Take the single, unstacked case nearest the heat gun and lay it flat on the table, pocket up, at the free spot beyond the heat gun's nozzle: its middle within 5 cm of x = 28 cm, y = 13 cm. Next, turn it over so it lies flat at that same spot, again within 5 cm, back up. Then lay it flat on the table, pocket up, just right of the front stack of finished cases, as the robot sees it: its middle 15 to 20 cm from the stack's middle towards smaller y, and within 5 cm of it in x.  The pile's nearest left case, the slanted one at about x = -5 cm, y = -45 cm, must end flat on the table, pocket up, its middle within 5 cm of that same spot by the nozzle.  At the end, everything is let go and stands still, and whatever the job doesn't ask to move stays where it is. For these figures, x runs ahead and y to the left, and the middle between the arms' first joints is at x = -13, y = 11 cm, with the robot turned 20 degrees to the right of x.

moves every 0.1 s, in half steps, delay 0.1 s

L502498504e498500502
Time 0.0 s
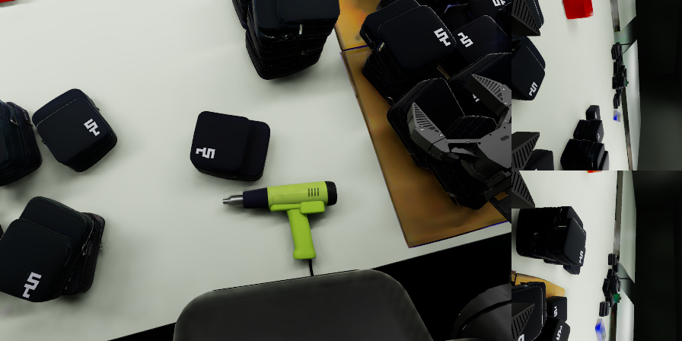C576 R573625317458526587590499544108e591643184 L389628263524526594597501474108e435649165

L505494518504502498500e494502506
L512488539506504496500e487504513
L521484557508504494500e483508521
L531476572512506493500e479510529
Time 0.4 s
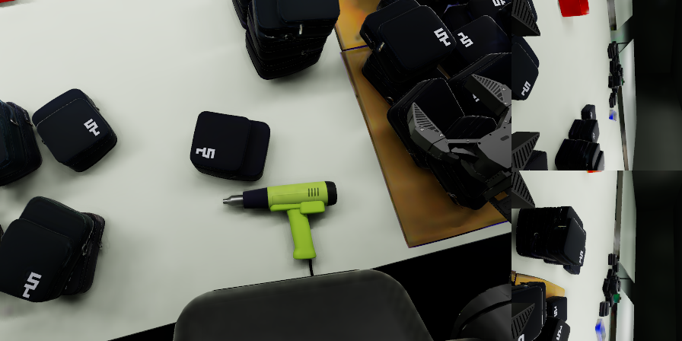C576 R573625317458526587590499544108e591643184 L390626269525522594597500474108e434650167

L542472584512510491500e472510535
L552470595513512489500e466508540
L565466599511512486500e466508544
L577468602509514486500e464506548
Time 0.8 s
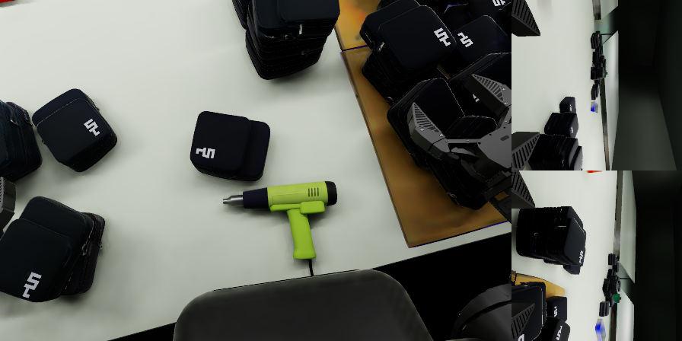C576 R573625317458526587590499544108e591643184 L400619289533511594595494468108e427651175

L593468603507516488500e461504552
L605476599501516488500e461502556
L618482590496516490500e461498556
L628490580494518492500e461494556
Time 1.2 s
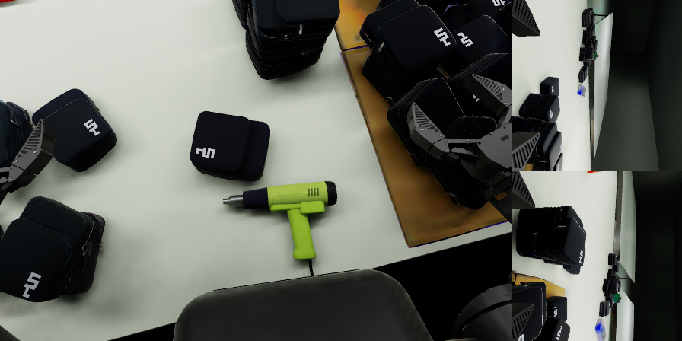C576 R573625317458526587590499544108e591643184 L417615307541506591591488460108e420652184

L637502569490518496500e461492558
L642516555486518499500e461488558
L644528539482518503500e461484556
L639546525480516509500e463482554
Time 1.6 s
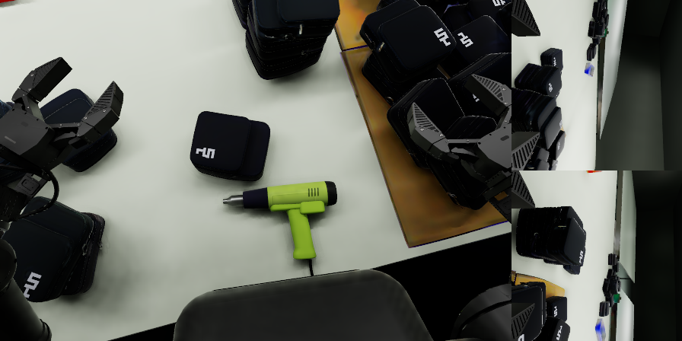C576 R573625317458526587590499544108e591643184 L444616321550513585586481452108e412650195

L630558508477516513500e466480550
L619570492477516517500e468476547
L601578481477512521500e468476541
L588586468477510523500e470474537
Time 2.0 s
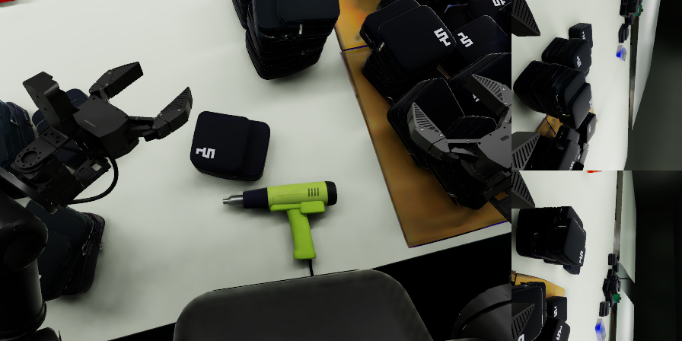C576 R573625317458526587590499544108e591643184 L470632322555535576583481448108e404645206

L570586461479510527500e472474533
L552586454481510527500e477476529
L534582454485508527500e479476523
L522578455485506525500e479478519
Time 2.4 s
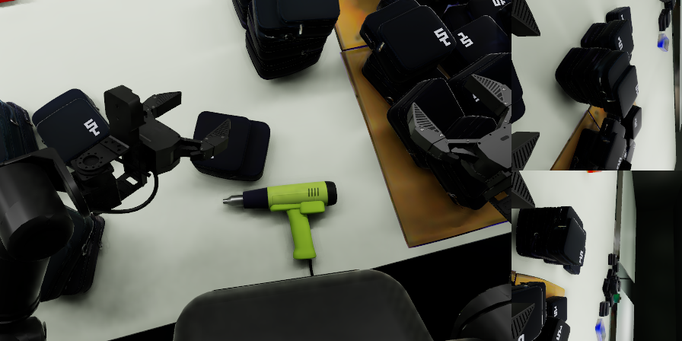C576 R573625317458526587590499544108e591643184 L480647314551553568583489446108e400641211

L514568457487506523500e483480519
L504556462489506522500e485482515
L500544468491504518500e489486512
L497532480495502512500e492490508
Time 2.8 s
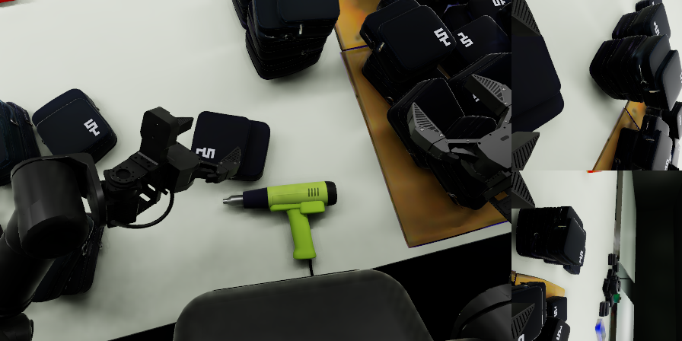C576 R573625317458526587590499544108e591643184 L482661306543567560583498444108e396637214

L499520486498502508500e494494504
L498506494e498496504
hold
hold
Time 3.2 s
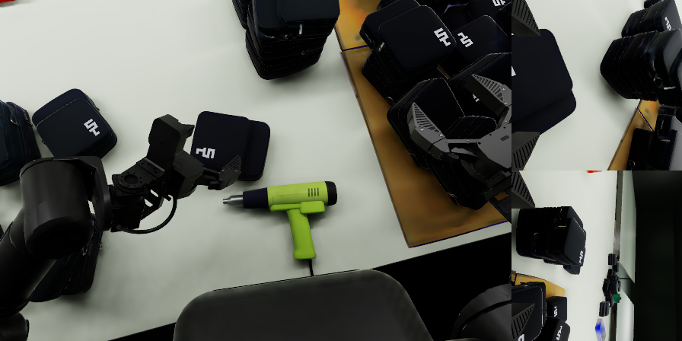C576 R573625317458526587590499544108e591643184 L482664304541569559582500443108e397636217

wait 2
L525512521494502504500
L548524542488506507500
Re527480485 L585536574481510511494
Re535472480 L602548597475510517494e604474671
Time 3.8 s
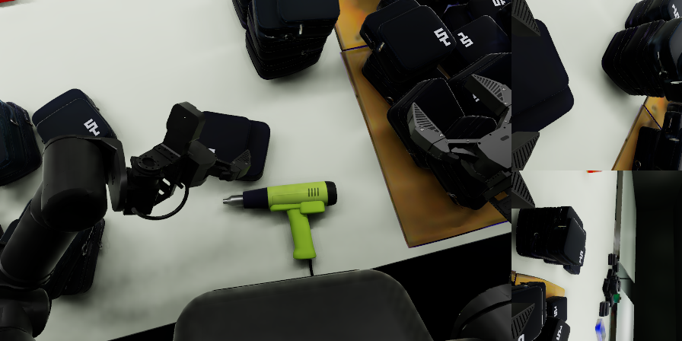C576 R573624317458526587590500544108e592643184 L489668310539575553581500441108e404638227

R502506498 L594554585479510515493e583452642
L563558571487506515495
Re533470482 L536568534492504508500
Re543462478 L516570511e500492508
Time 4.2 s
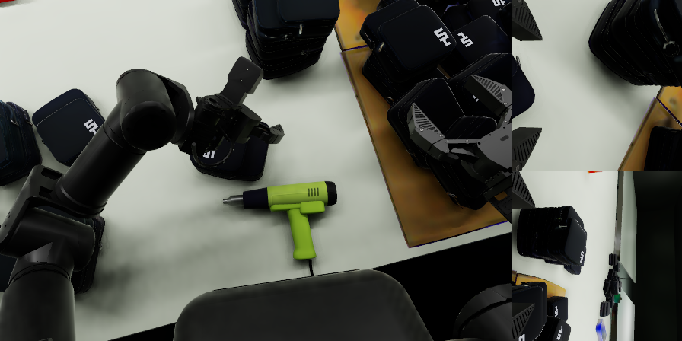C576 R573624317458526587590499544108e595640182 L505679325534584542577500436101e420633251

R502508498 L500564500e486496495
L498554500
Re533468486 L482528495
Re539462482 L463512486
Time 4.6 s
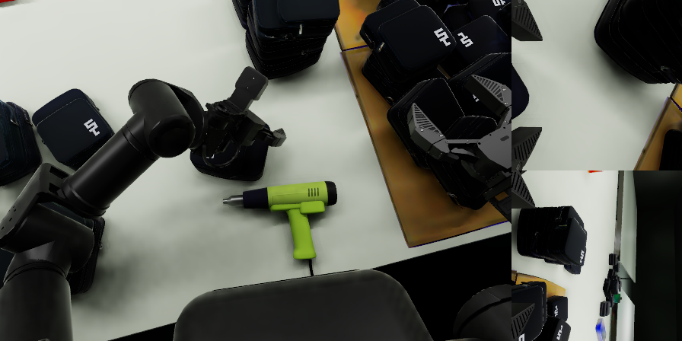C576 R573625317458526587590499544108e599637180 L506690326534585541577500436100e419632251

R488506501498498500489 L443500485
R478502507500496500489 L435498483
R451502514500490500464e543484526 L427500483
R433504519498486500469e552486543 L427500481
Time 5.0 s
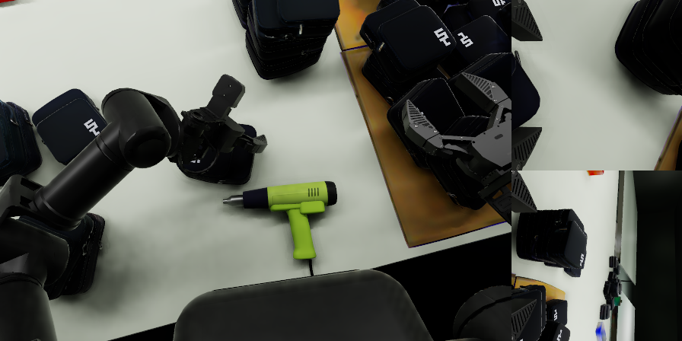C576 R570626317456527586589499546097e604634181 L494691322534585540577499436100e409631246

R411508520498482500460 L427500477
R401508523498482500461 L429500473
R391510521496480502460 L439500471
R387510519496478502460 L447500471
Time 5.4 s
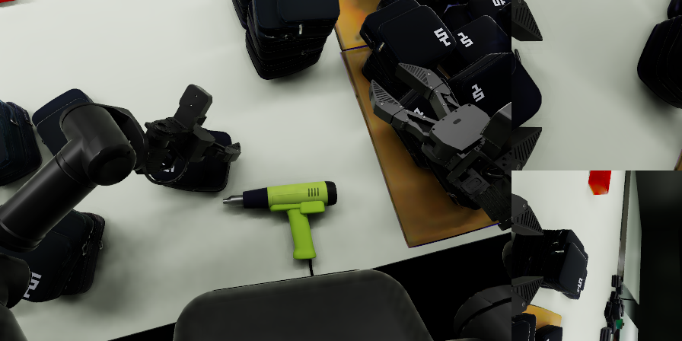C576 R552628322447529579583499556047e612635194 L479691317534585540577499436100e398627237

R389512515498478500461e534498594 L473478487
R393512509498480498473e526496591 L494456502
R396516501496482500489 L507428514
R396516495496482500500 L507416514
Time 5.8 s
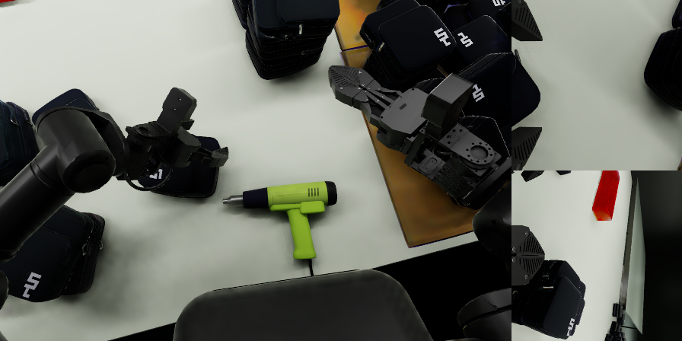C576 R528631325435532569573499569000e615637215 L474684314534586539577499436100e392623231

R394518487496484498500 L489414485513474483500
R391518485496484498500 L470418453522446467500
R411516486496486500500 L456454424522440465500
R434514489496490500500 L469472426520448467500
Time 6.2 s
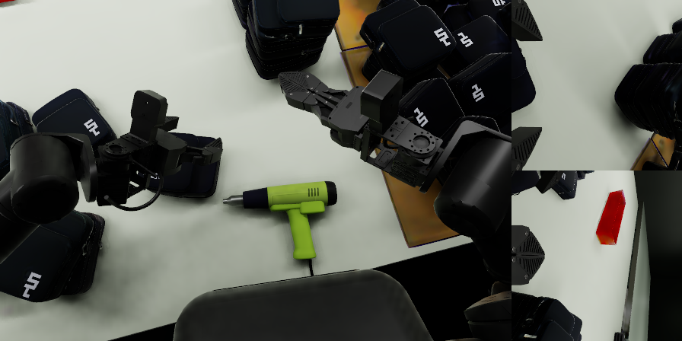C576 R509633323429534561565499576000e611640228 L470669311533574558590492458100e385619219

R468512492 L485490439509468476500
R468512492498498500500 L483488437511466475500
R458518492496498500500 L465472436522448467500
R425526482494492500500 L458482406523430445500
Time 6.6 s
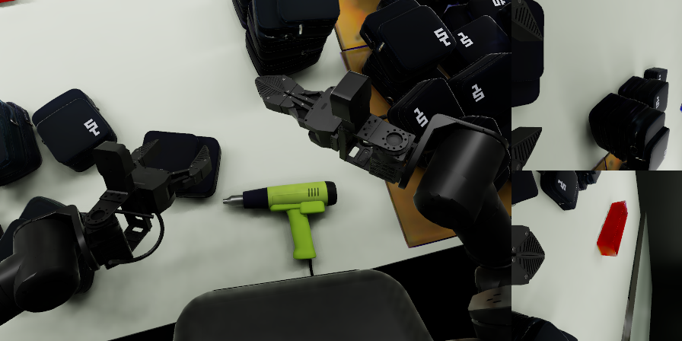C576 R500635321426535558561498579000e605642235 L463662301525558578596478485100e379611198

R403532481494490498500 L451486394523416427500
R387544475494488496500 L456516416510418416500e582620384
R381552472494490496500 L468546446496432412500e597614400
R381568468492492496500 L479558481496446416505
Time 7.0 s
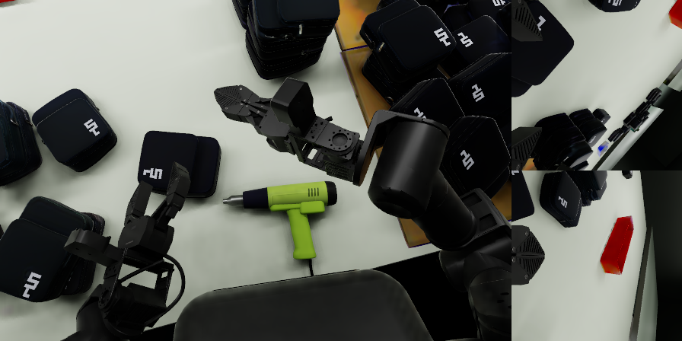C576 R476642317423539550554498584000e591646245 L454660287501539592563428530100e391625180

R381578466490492496500 L480560497502450418505
R407580474492494496500 L484562499503460434507
R431578481494496498500 L490558502502470448505
R464580492 L494546506504482466500
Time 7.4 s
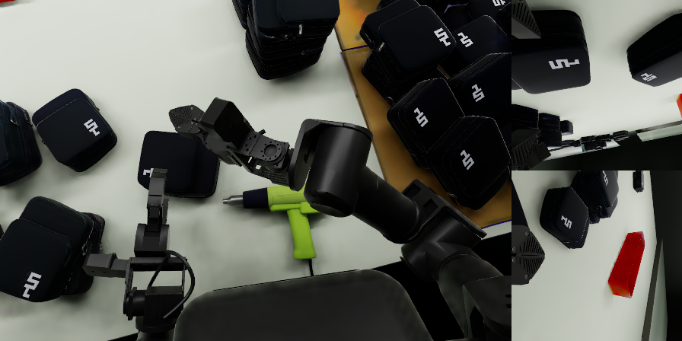C576 R457653313422543545549498587000e579649249 L451671287494540592514409540106e405638171

R486582497 L498538506503490482500
R502574502496504500500 L498530506500494490500
R506568498494504498500 L498522506500496492500
R510544496494504500500 L496508506
